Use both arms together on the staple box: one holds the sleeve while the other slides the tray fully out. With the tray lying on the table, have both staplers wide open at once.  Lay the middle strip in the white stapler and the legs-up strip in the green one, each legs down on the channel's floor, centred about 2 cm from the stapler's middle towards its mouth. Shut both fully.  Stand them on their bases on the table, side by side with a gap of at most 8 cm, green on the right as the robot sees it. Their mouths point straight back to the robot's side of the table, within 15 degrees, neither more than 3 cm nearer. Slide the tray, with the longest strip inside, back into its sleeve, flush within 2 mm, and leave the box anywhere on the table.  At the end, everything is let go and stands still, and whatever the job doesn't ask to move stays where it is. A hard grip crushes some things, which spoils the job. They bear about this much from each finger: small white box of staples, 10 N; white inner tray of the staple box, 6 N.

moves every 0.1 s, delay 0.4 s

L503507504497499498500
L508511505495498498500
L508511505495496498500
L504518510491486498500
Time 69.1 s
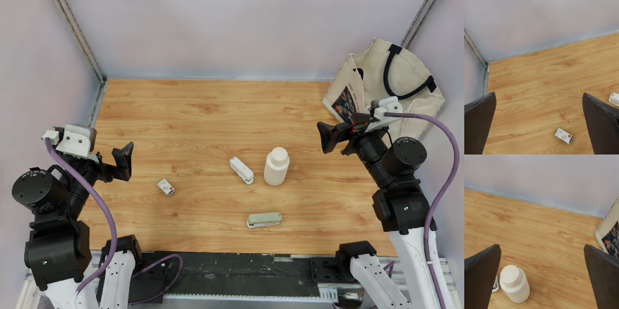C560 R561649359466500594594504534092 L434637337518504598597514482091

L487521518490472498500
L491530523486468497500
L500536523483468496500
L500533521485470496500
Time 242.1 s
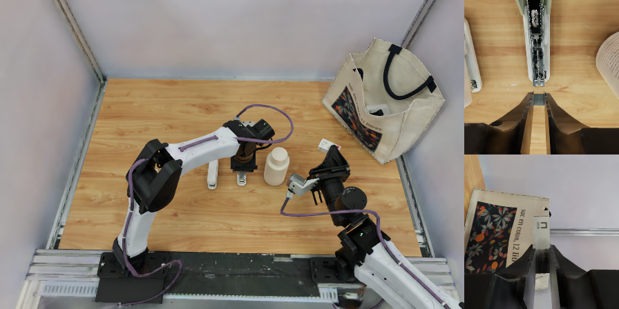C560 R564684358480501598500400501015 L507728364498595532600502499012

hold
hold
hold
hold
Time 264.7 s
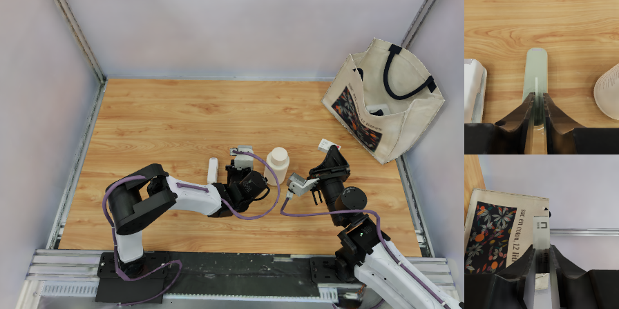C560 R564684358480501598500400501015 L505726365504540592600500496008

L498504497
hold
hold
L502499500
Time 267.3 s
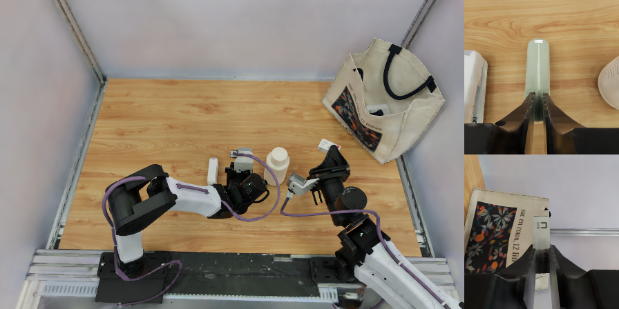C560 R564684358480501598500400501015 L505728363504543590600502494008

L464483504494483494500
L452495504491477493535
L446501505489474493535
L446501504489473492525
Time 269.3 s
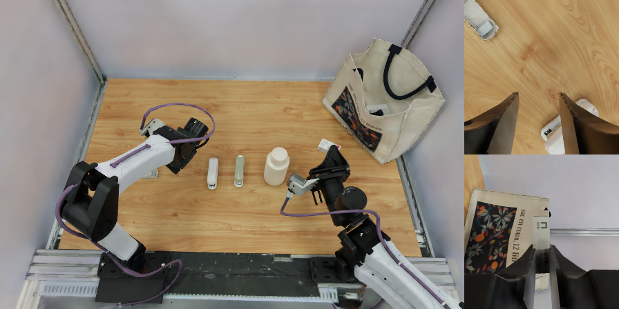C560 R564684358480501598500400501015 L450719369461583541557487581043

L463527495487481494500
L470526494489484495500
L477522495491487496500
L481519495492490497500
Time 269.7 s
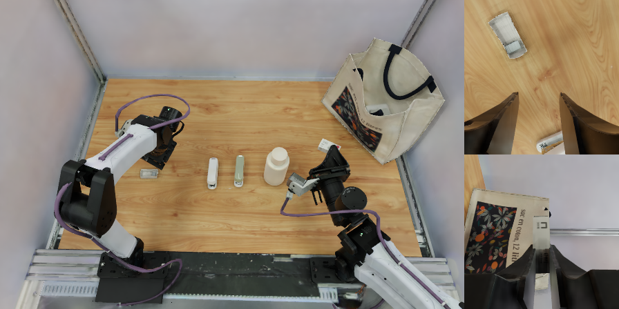C560 R564684358480501598500400501015 L438721370461589526538489592043

L484516496493491498500
L485514497495492499500
L487512498496493500500
L488510498496494500500
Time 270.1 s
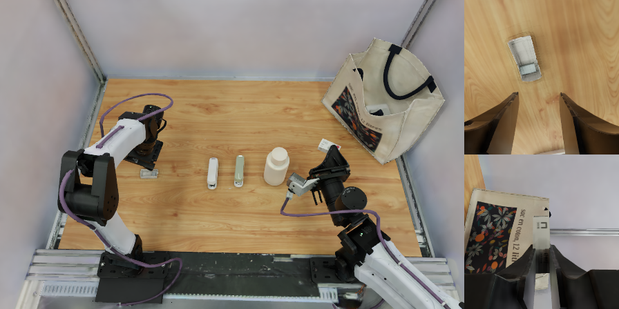C560 R564684358480501598500400501015 L429728370465593510521497598043

L488510498496494500500
L487511498496494500500
L487510498496494501500
L490508499497496501500
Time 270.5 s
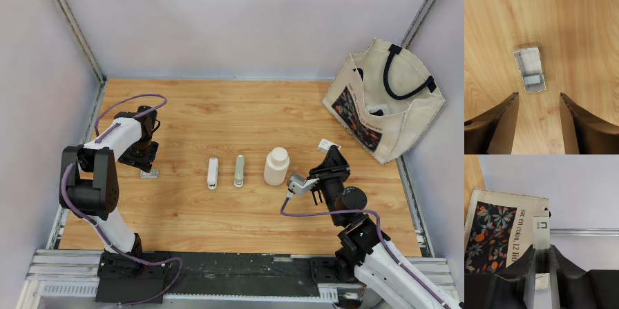C560 R564684358480501598500400501015 L426731369467594505515500599043

L492506499498497502500
L494504498498498502500
L493504498498498502500
L493504497498498502500
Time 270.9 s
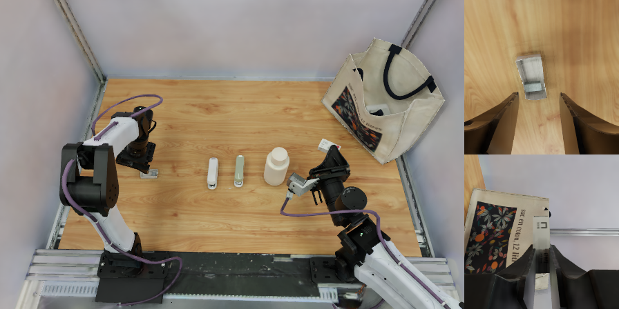C560 R564684358480501598500400501015 L424733369469595502511502599043

L493504497498498502500
L494503497498498502500
L495503497498498502500
L497502498
L497500499
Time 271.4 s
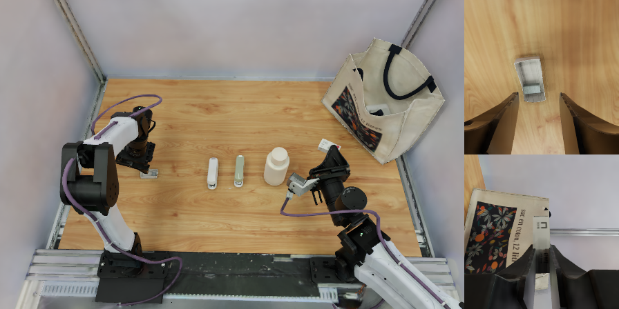C560 R564684358480501598500400501015 L424733370469595502511501599043

L497499500
L497498500
L498498500
hold
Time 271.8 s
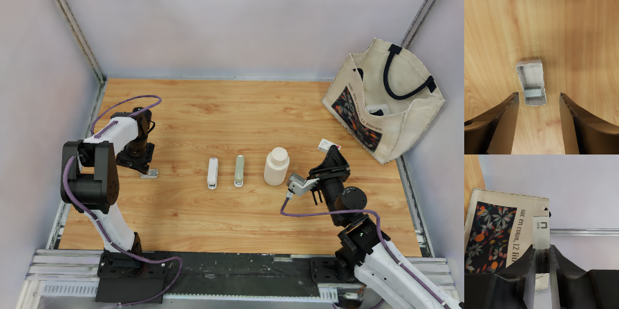C560 R564684358480501598500400501015 L423734369469595500509503600043

hold
hold
hold
hold
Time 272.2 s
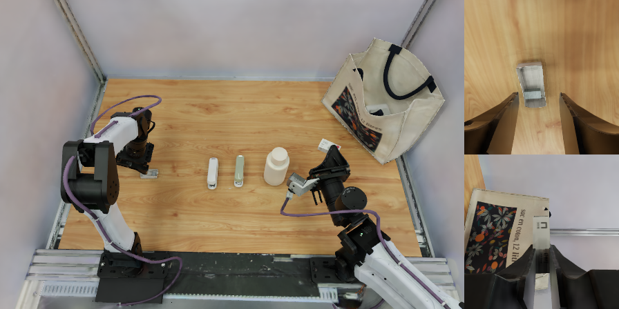C560 R564684358480501598500400501015 L422734370467594501509502600043

L498505496500496500500
L497510493500492500500
L496513491500489500500
L496514490499490500500
L497517490498493500500
L499517492498496500500
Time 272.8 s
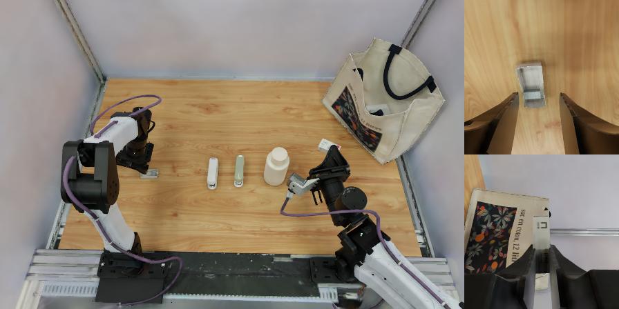C560 R564684358480501598500400501015 L422734370467594500507502600043

L500519492
L500520492
L500519493
L500516494
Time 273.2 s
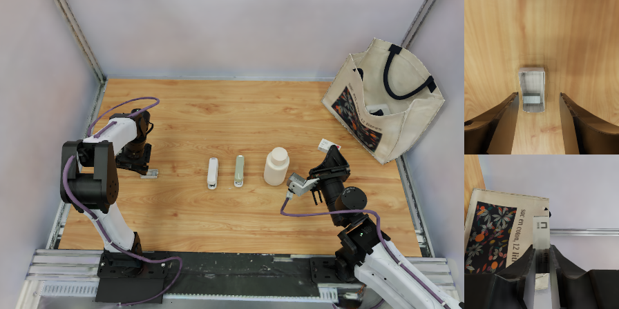C560 R564684358480501598500400501015 L421735369467594499499501600043

L500513494
L500511494
L500510493
L500510492
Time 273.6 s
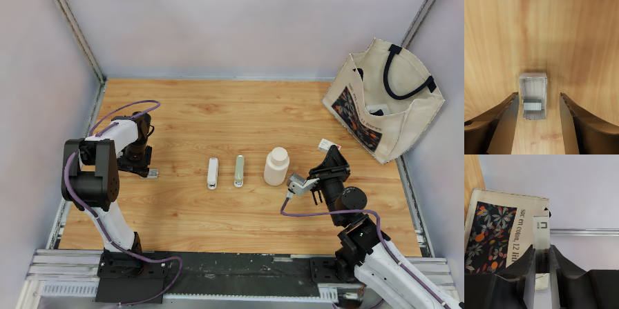C560 R564684358480501598500400501015 L421739368467594498498502600043

L500510491
L500508492
L500508493
L500508492
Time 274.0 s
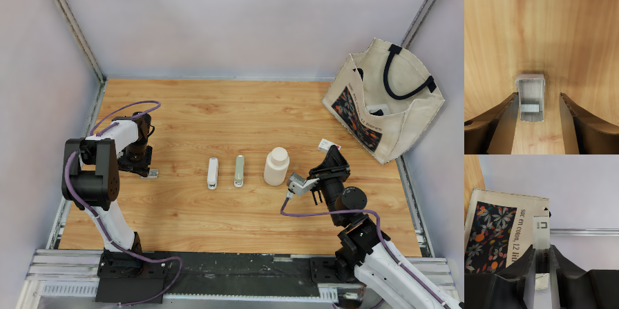C560 R564684358480501598500400501015 L421739369467594498498501600043

L500508492498500500489
L500507492498500500489
L500507492498500500492
L500507495
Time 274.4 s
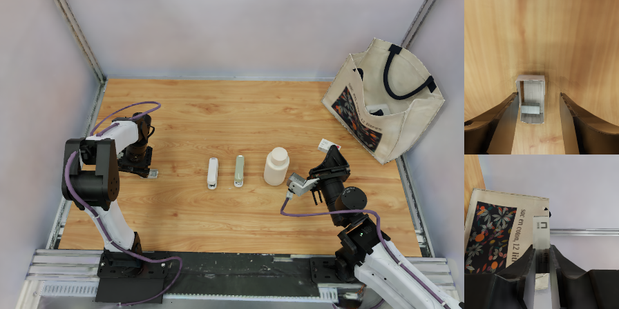C560 R564684358480501598500400501015 L421739369467594498498501600043

L500507495
L500507495
L500507495499500500494
L500507495499500500494
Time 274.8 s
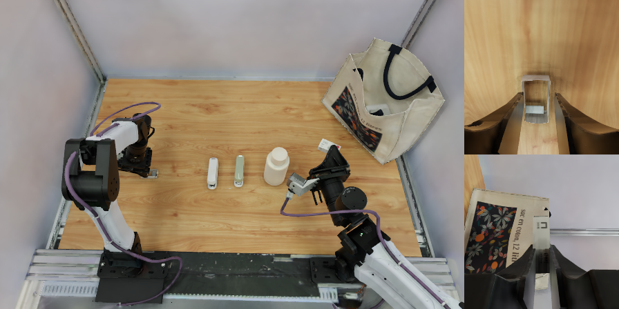C560 R564684358480501598500400501015 L421740368467594497498502600032

L500507496499500500495
L500507497
L500507497
L500507497
R485500500 L500502495
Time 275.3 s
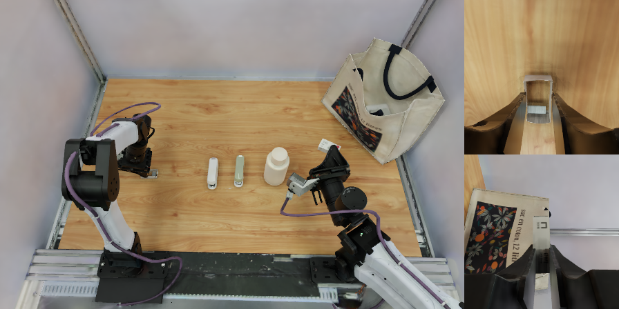C560 R564684358480501598500400501015 L421740367467594496498503600027

R470500500500498500500 L500496493
R457499500500497500500 L500491491
R473494501 L500492492
R479484502505504504500 L501484494500503499500
R476477502507504507500 L502477494500505499500
R465475501507502507500 L503470495500507499500
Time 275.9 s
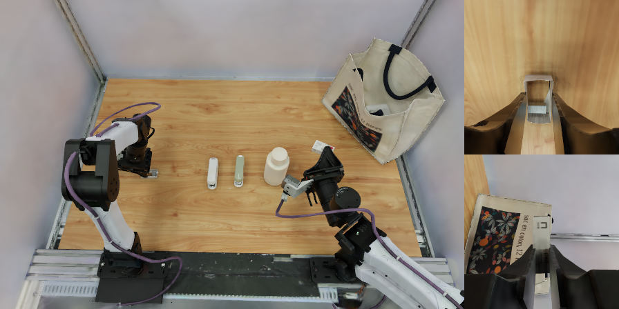C560 R555688357474507596496400506015 L421739367467594497498503600026

R472480501505501506500 L503473498501506499500
R475482502505502506500 L505469501501508499500
R474480501505502507500 L507467503501510498500
R461479501505501507500 L508462503501511498500
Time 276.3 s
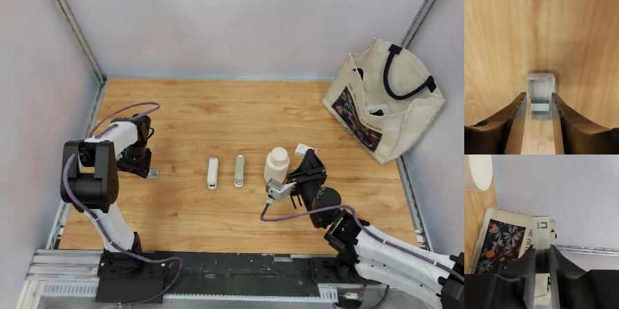C560 R545689357472507596494400506015 L421737365467594496499504600026

R469483501504500506500 L507467503502510498500
R471486501504500506500 L508467501502510498500
R472484501504501507500 L510467500501511497500
R459484501504500506500 L512463501501512497500
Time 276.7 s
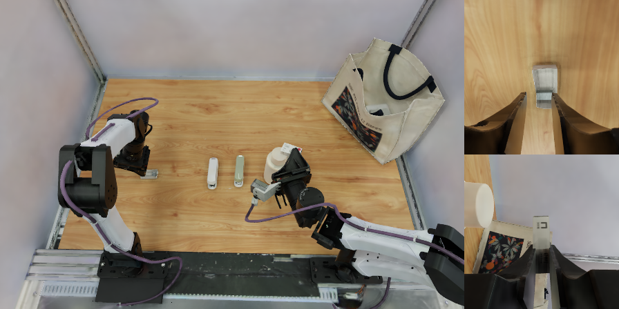C560 R536688358471506596494400505015 L421732365467594497503505600026

R467487500503499505500 L511468502502511497500
R469488500502499505500 L516472499501510497500
R469487500502500505500 L519476496500509497500
R458488500502499504500 L523475497501509497500
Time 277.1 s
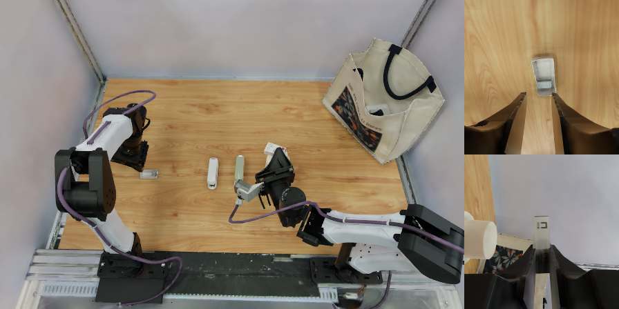C560 R523688358469506595494400504015 L421724366467594499510504599026

R467491500502499503500 L519479499502507497500
R469493500501499503500 L519482497502505497500
R468493500501499504500 L520485496502503497500
R457492500501498504500 L523486496503503497500
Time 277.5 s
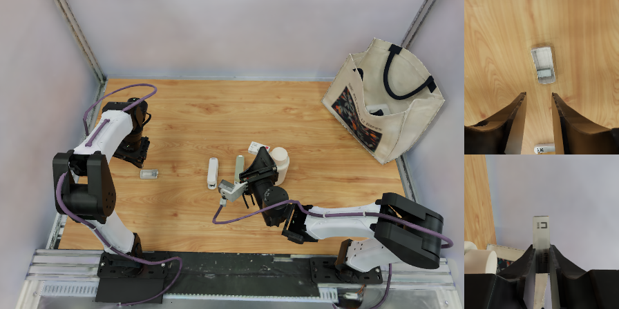C560 R512687358466504594495400503015 L424719366467594501516505599026

R466494498501498503500 L520486499504502496500
R468500499501498502500 L514486500504501496500
R468504499501499503500 L509487501503500496500
R459507500501498503500 L508488501503500496500
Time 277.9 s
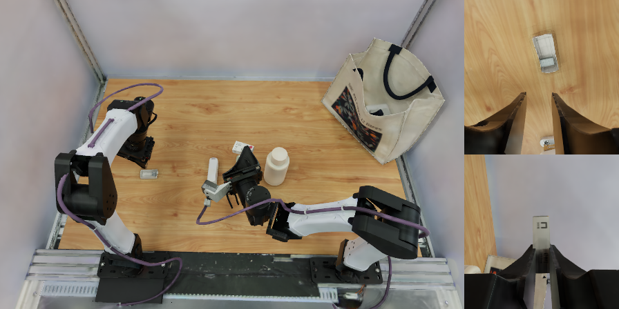C560 R503687358464504593495400502015 L427718365467594500520507598026

R457515498501497503500 L508488501503501497500
R462519498501498503500 L508488502503501496500
R465522498501498504500 L508489502503501497500
R467525499501498504500 L507492501502501497500
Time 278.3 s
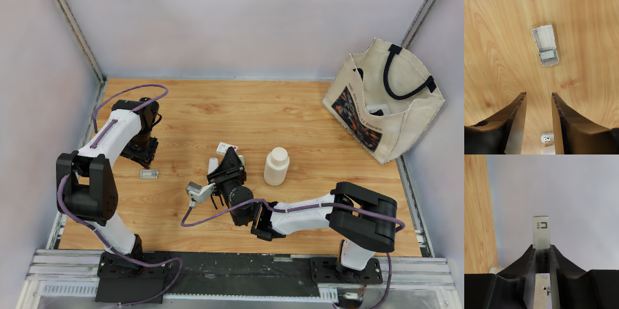C560 R490690359461504592495400502015 L430718364467594501520506598026

R469526499501498505500 L504497499
R471527499502498505500 L502500499
R479516498502499505500
R475512499502498505500
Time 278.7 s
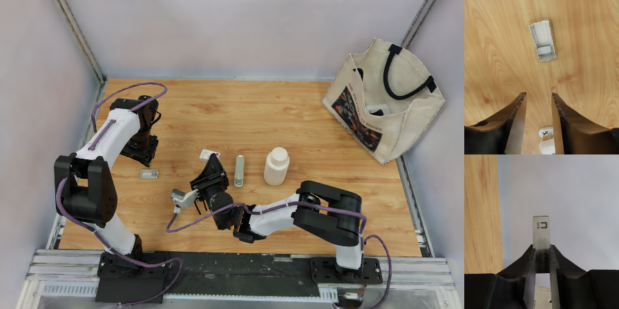C560 R479700358459505591493400503015 L431715365469595504521503598026

R470509500501498506500
R465511502501498506500
R472512500501499503500
R475508500
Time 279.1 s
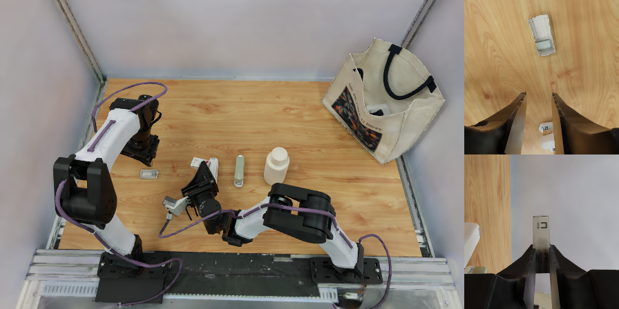C560 R473710359457506590493400503015 L432715365470595503521503598026

R477500502
R475495503
R478498503
R482504502
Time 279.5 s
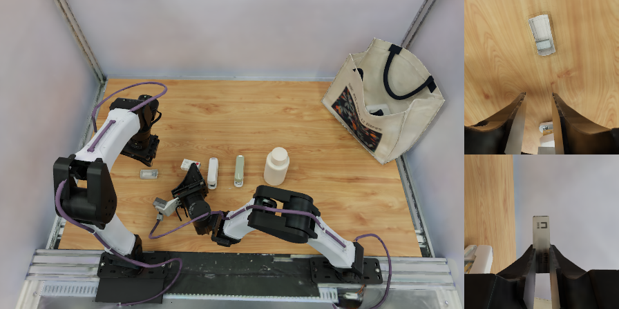C560 R464715360456504590495400502015 L432715365470595504521503598026

R486507501499499497500
R487507501499499496500
R487505501499499497500
R487504501
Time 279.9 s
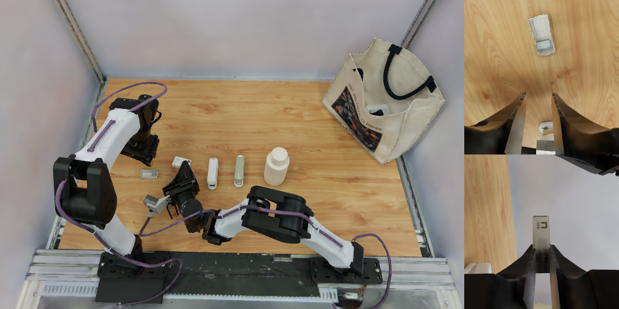C560 R458712361456500590501400500015 L432715365470595504521503598026

R487504501
R490505500
R493505500
R495505499
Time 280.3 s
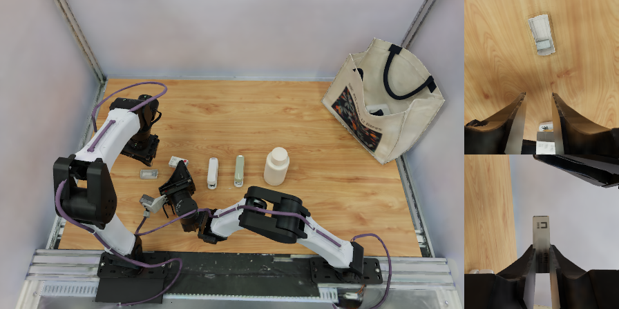C560 R455713362456501590500400501015 L432715365470595504521503598026

R496504499
R496504499
R496503499
R496503499
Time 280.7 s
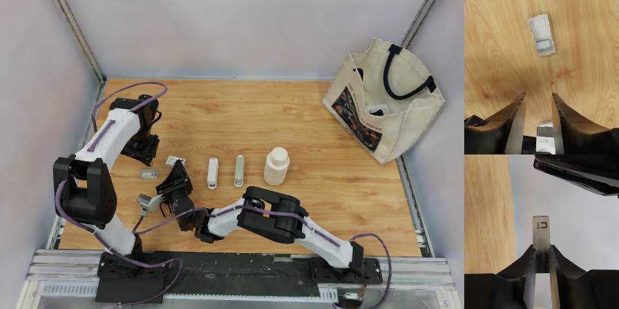C560 R454713362456501590499400501015 L432715365470595504521503598026

R497502499
R498501498
R499501498
hold
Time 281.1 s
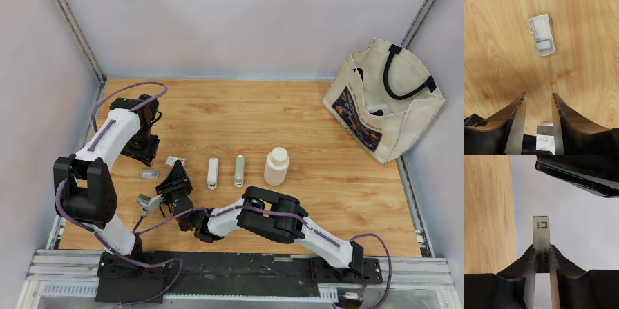C560 R453714363456502590498400501015 L432715365470595503521503598026

hold
hold
hold
hold
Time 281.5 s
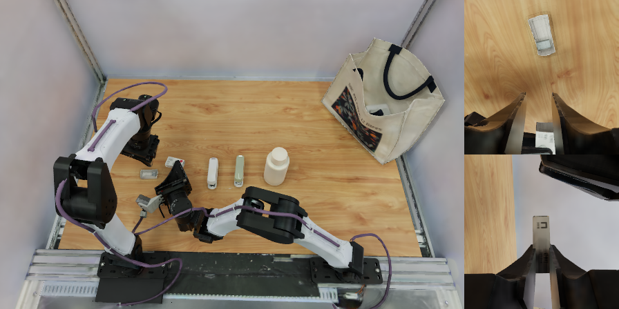C560 R453714362456503590497400501015 L432715365470595503521503598026

L494510501501496501521
L489520502501493501521
L484530502500490502516
L480538500499487502500
L484530499499489502500
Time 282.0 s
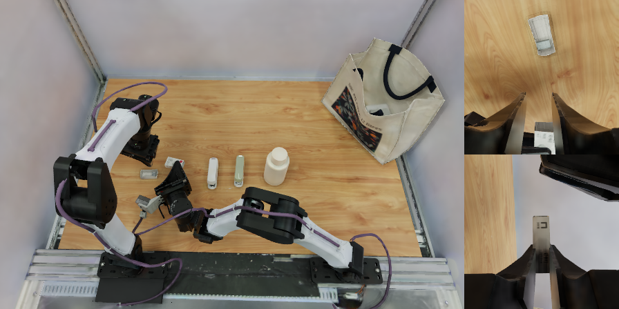C560 R453714362456503590497400501015 L432715365470595503521503598029

L485526500500490502500
L487522500501490502500
L486524498500490502500
L488521495498492502500
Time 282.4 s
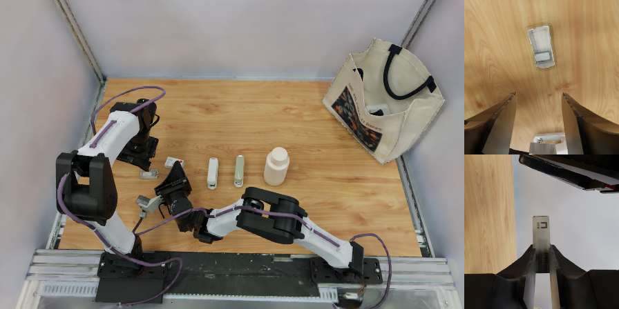C560 R453714362456503590497400501015 L428723366470595501513504599047

L489518495499493502500
L490516495499494502500
L490516494499493502500
L490517493498493502500
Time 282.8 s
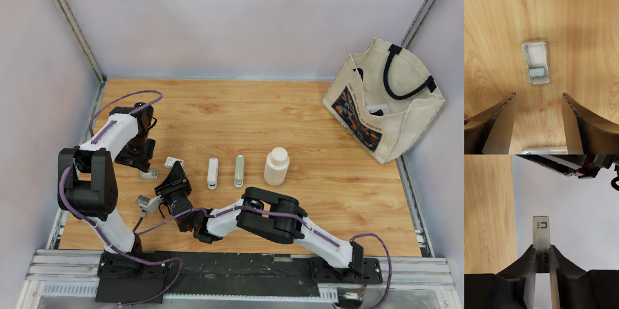C560 R453714362456503590497400501015 L425728367469595500506502600047

L491517492498494501500
L491516492498494501500
L491515492498494501500
L493512492498495501500
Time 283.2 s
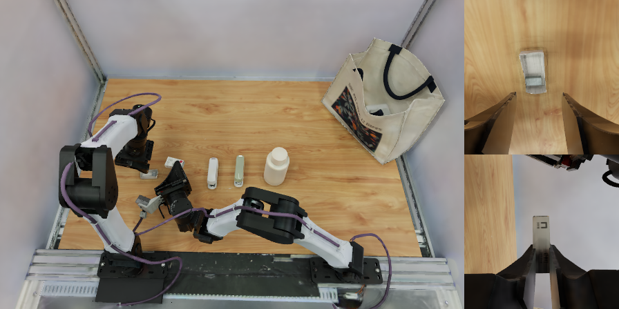C560 R453714362456503590497400501015 L424730368468595500503501600047

L494511491497496501500
L495509490497497501500
L496508489497497501500
L496507489497497501500
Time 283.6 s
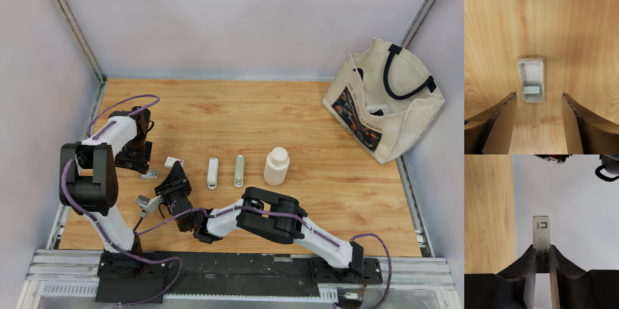C560 R453714362456503590497400501015 L422733369468595500499500600047

L496507489497497501500
L496506491497498501500
L497503494
L498501497
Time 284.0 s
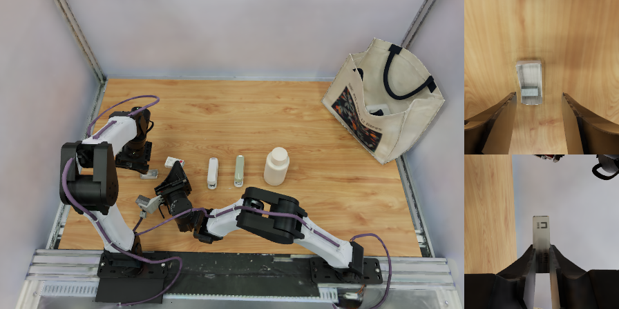C560 R453714362456502590497400501015 L422733369468595499498501600047

L499501498
hold
hold
L500505499
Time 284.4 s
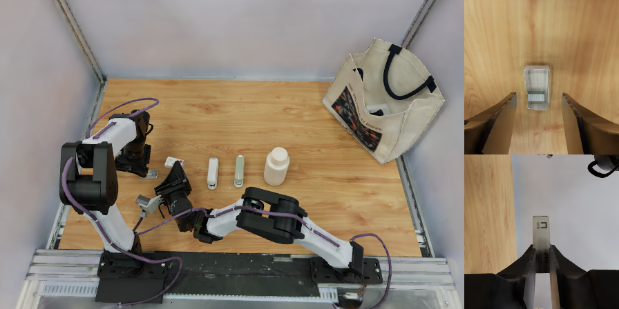C560 R453714362456502590497400501015 L421735367468595497496502600047

L500509499
L500509499
L500509502
L499508504502499500500
L499508504
L499509504
L499509504
